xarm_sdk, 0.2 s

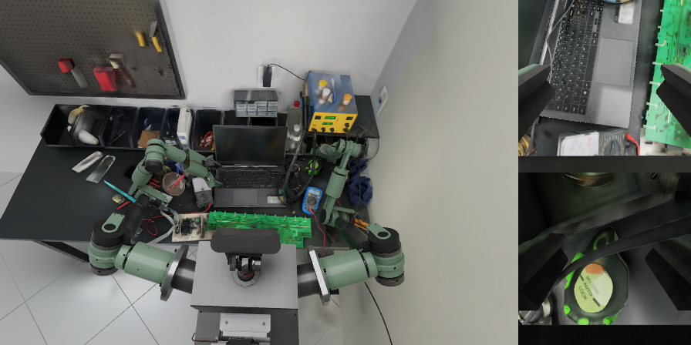R 615 -347 79, 43 0 -90, -31 -94 -15, 59. L 405 141 226, 12 -58 -81, -98 -18 -1, 73. Camera -185 -22 1294, 50 0 -87, 3 -100 2
right.set_servo_cartesian([615.4, -346.6, 79.4, -170.6, -23.6, -22.1])
right.set_gripper_position(664)
left.set_servo_cartesian([405.1, 140.9, 226.0, -179.0, -36.0, -80.2])
left.set_gripper_position(825)

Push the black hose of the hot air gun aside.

right.set_servo_cartesian([607.2, -338.6, 79.5, -175.3, -21.3, -12.4])
right.set_gripper_position(674)
left.set_servo_cartesian([407.4, 140.5, 226.1, -179.0, -35.8, -80.0])
left.set_gripper_position(846)
